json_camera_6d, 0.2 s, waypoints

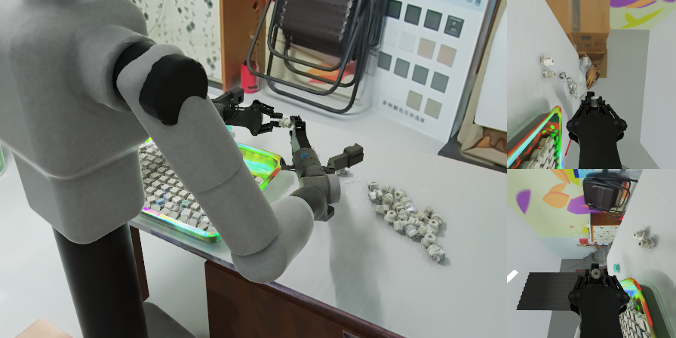R 98 -103 1281, -13 -56 82, 0 82 57, 34. L 63 -122 1308, 99 10 -13, 1 -83 -56, 16. Camera 777, 0 -83 -56
{"right": {"position": [0.098, -0.103, 1.281], "rotation": [0.991, -0.075, 0.108, 0.001, 0.824, 0.566], "gripper": 0.034}, "left": {"position": [0.063, -0.122, 1.308], "rotation": [0.167, -0.555, 0.815, 0.006, -0.826, -0.564], "gripper": 0.016}}

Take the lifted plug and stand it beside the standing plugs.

{"right": {"position": [0.088, -0.106, 1.286], "rotation": [0.990, -0.077, 0.114, -0.001, 0.825, 0.565], "gripper": 0.034}, "left": {"position": [0.064, -0.122, 1.309], "rotation": [0.167, -0.554, 0.816, 0.005, -0.827, -0.562], "gripper": 0.000}}
